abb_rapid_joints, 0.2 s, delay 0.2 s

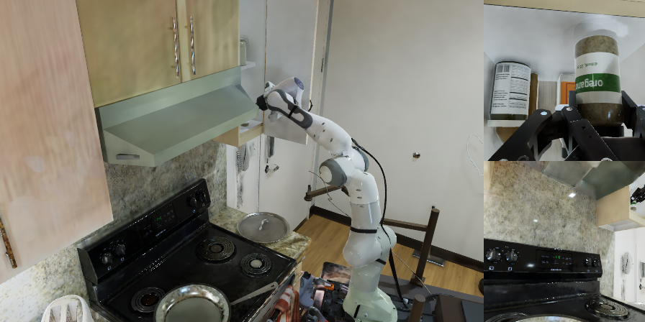R joints -35 18 -4 -60 31 127 -37, 675 -419 731, 82 -14 -56, 16 99 0, 45. Camera 81 1318 1340, 30 -85 -43, -94 -33 0
MoveAbsJ [-34.6,17.7,-3.9,-60.4,31.0,127.3,-37.2], vmax, fine, tool0;
g_MoveTo 45.1;

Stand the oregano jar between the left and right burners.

MoveAbsJ [-34.2,8.8,-4.4,-72.8,31.0,130.8,-38.3], vmax, fine, tool0;
g_MoveTo 5.5;
